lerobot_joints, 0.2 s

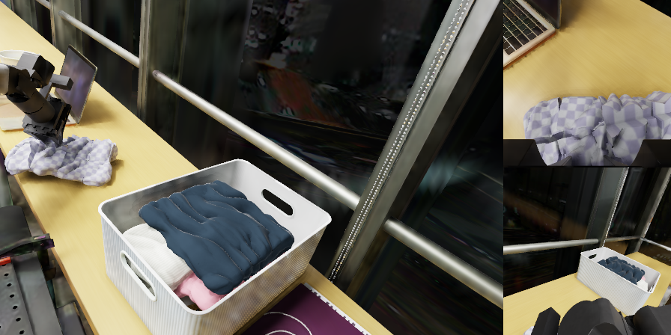R joints 50 156 139 -31 -1 -1, 412 495 73, 42 53 -74, 78 -63 -1, 31. Camera 310 -412 551, 59 64 -48, 79 -57 21
{"j1.pos": 50.0, "j2.pos": 155.8, "j3.pos": 138.7, "j4.pos": -30.7, "j5.pos": -1.2, "j6.pos": -0.6, "grip.pos": 42}

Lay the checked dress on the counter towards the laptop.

{"j1.pos": 51.2, "j2.pos": 160.2, "j3.pos": 140.9, "j4.pos": -31.1, "j5.pos": 0.1, "j6.pos": -0.1, "grip.pos": 0}
